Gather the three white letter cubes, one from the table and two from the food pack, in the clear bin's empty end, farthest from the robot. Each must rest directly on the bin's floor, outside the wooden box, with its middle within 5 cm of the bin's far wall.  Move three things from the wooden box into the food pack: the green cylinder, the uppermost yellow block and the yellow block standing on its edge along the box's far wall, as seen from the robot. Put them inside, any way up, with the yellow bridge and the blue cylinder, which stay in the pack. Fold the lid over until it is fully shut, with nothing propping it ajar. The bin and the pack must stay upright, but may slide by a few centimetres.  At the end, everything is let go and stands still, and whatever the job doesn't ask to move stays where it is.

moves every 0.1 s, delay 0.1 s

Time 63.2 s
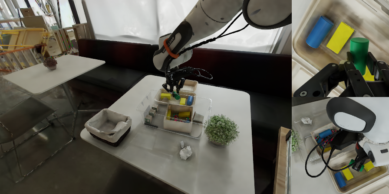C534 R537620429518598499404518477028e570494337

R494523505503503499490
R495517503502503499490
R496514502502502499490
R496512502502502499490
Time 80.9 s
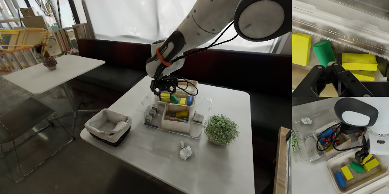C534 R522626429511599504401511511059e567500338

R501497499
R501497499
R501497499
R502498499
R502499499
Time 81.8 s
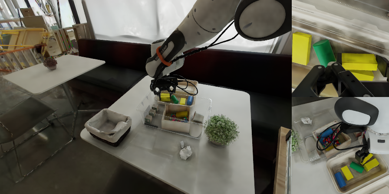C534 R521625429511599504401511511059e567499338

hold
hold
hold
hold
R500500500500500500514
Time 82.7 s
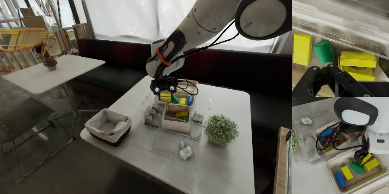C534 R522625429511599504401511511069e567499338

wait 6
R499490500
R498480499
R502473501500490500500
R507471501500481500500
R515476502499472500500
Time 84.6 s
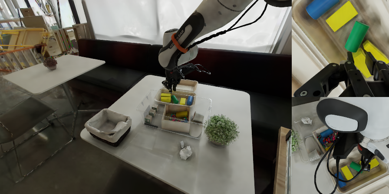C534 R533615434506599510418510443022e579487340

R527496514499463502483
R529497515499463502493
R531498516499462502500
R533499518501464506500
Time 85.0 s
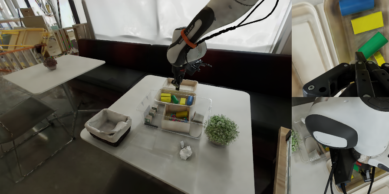C534 R542614437501600509444508417000e586484344

R535499519502465509500
R536499520503470514500
R536499519503474518500
R538499520503480522500
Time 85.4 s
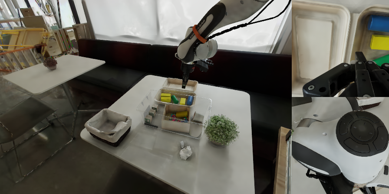C534 R552614442491599508475506403000e597482349

R539499521503484525500
R544500524503490529500
R547501528503494531500
R551505532503497534500
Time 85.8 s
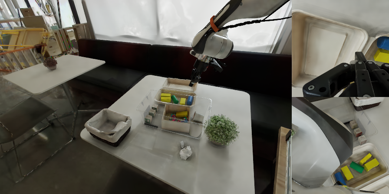C534 R564614446466594506490503401000e614482354

R551510534502498536500
R546515537501499537500
R542518542502500538500
R528523543502501535500
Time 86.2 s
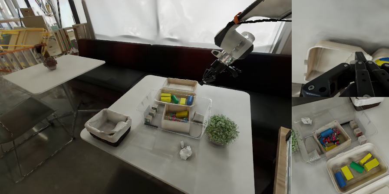C534 R582616451439579505492500400000e635487360

R518527541503502532500
R502527536503502523500
R492524531504502516500
R488515526504503511500
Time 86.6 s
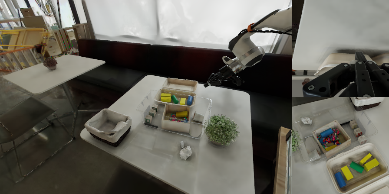C534 R589623456422563504493497400000e648501366

R488508522503503508500
R495503520503503506500
R500502518503503505500
R503502517503503504500
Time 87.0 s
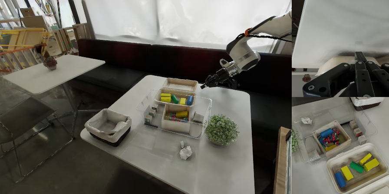C534 R585626458419559504494498400000e649507368

R504502516503503504500
R504503515502503504500
R504503515502503504500
R504504512502502504500
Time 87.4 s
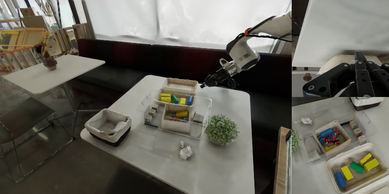C534 R585625459419558505493499400000e649508368

R504504508501501503500
R503503503
R502501501
hold
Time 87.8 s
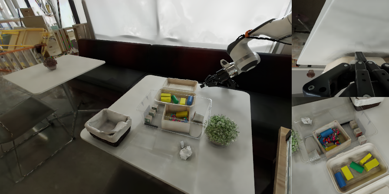C534 R586627462417556507491500400000e649510369

R500498499
R500498498
R500499498
R500499498
R500499498
R500499498
R501499498
R501499498
R501499498
R497499500
R493500501
R489501503
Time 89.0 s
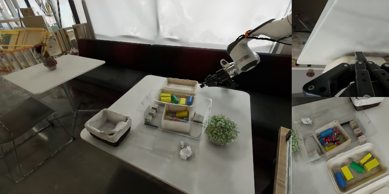C534 R585627462417555507491500400000e649511370

R486501505
R488502507
R490502508
R494503508
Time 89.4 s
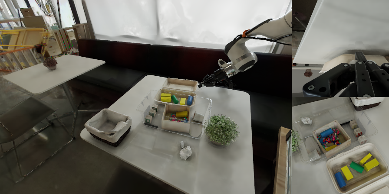C534 R581626462417555505493500400000e647511370

R497504508
R499501508500503499500
R500498507500503499500
R501493507500503499500
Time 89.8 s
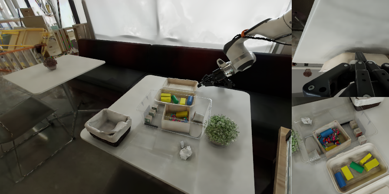C534 R580626463417555505494500400000e647511370

R500488506
R500484505
R499481502
R498479499
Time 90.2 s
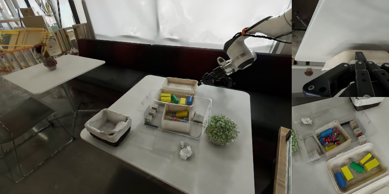C534 R581623464417556507493501400000e646509370

R497478495
R496477493
R495477491
R495478489
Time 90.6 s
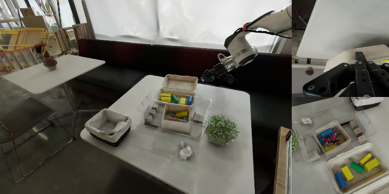C534 R581617465418557507492502400000e646505368

R496480489
R497486490
R498491492498501502500
R499494494498502502500
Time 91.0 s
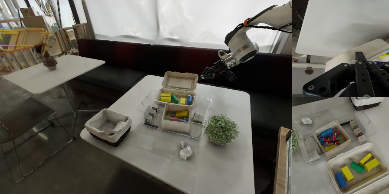C534 R580612463418557507493502400000e645500366

R499496495498502502500
R499496495498502502500
R499496496
R499496497
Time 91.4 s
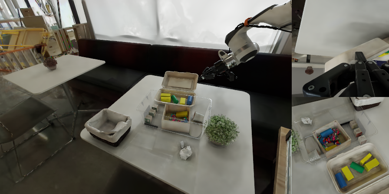C534 R580612462418557507492501400000e645500366

R500497499
hold
hold
hold
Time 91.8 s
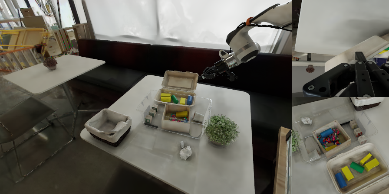C534 R579611461417555507491499400000e647499365

R500502501
R500502501
R500502501
R500502502
R500502501
hold
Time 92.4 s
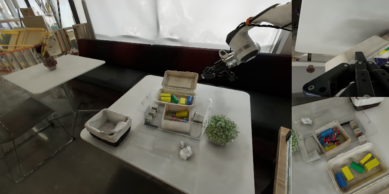C534 R579611461417555507491500400000e647499365

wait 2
R502507505500498500500
R505514509
R506523514
R507532519500497500500
R497534523500497500500
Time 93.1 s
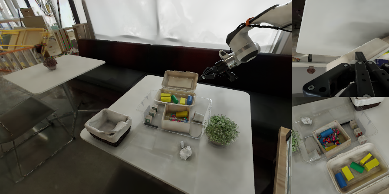C534 R581613463418556508490500400000e647501366

R488532524500497501500
R478520521499497501500
R474510517
R479493510499500497500
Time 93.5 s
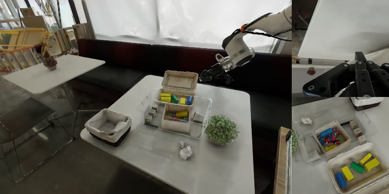C534 R576619468417555507491500400000e644507370

R486479504499504494500
R490468495499507491500
R491458484499509490500
R489455471498509489500
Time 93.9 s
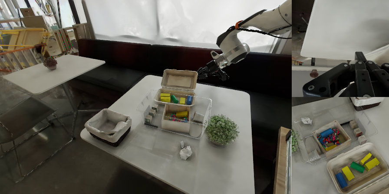C534 R571614470420559511487500401000e640504369

R488456462497508488500
R487462454497507487500
R487467450496507487500
R486474446496504487500
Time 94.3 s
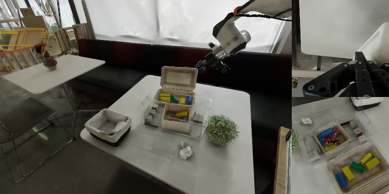C534 R566601463428568516480501402000e634488360

R486478445496501486500
R485485444497498486500
R486490445497496485500
R487499446497495484500
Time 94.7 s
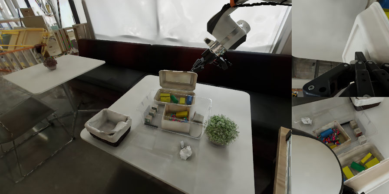C534 R559595448437577514479500402000e627476350

R487506448497496484500
R487515451498497485500
R487521454498498486500
R489526461498499487500
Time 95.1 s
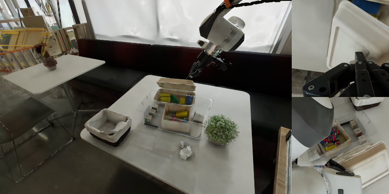C534 R552597432448585509482500402000e620470342

R490529468498499488500
R493528477499500490500
R494527484499500492500
R495525491499500494500
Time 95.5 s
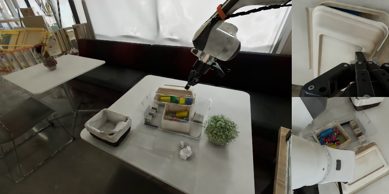C534 R549605422458591508482500402000e615470341

R495523496499499495500
R496520501499499496500
R497517503
R497512505
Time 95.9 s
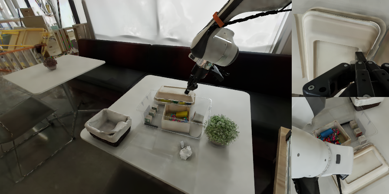C534 R548610418462592507482500402000e612471342

R496509505
R496507506
R495506506
R495506506
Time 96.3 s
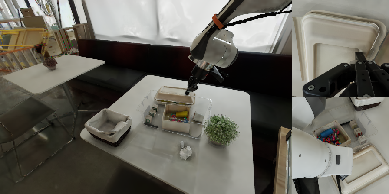C534 R549611418463593507482500402000e612471342

R495506505
R495505505
R495504505
R497503504
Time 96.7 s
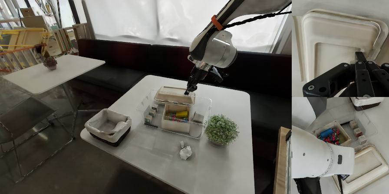C534 R548612419464593507483500401000e611472343

R498503502
R500503500
R501503499
R501503498
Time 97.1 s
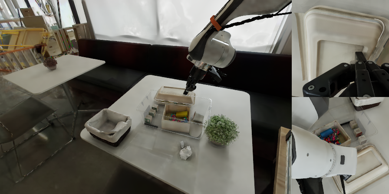C534 R547612420463593507483501401000e611472344

R501503498
R501503498
R501503498
R501503498
R501503498
R501503498
R501493497
R502484497
R503467494499500500540
R505451490499500499540
R507437485499499499540
R509429481500499498540
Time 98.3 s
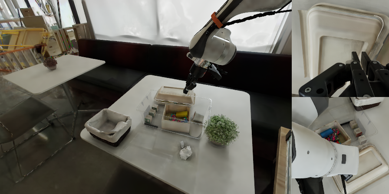C534 R547607421463593507483500402016e612471341

R512433477500500497540
R514441474499500497540
R515453474499500497540
R514462476499500497539
